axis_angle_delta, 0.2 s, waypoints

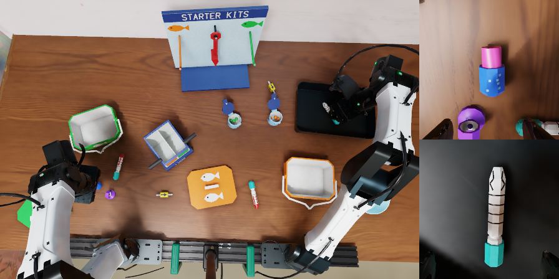R 459 -415 67, 10 10 -99, 52 -86 -4, 65. L 192 376 82, 1 17 -98, 100 -10 -1, 45. Camera 145 6 874, 25 1 -97, 3 -100 0

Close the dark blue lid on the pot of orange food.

right position: 0.7 2.5 2.7; rotation: -0.01 -0.29 0.96 13.6; gripper: 6.6
left position: 0.0 0.0 0.0; rotation: -0.23 0.59 -0.77 0.1; gripper: 4.6
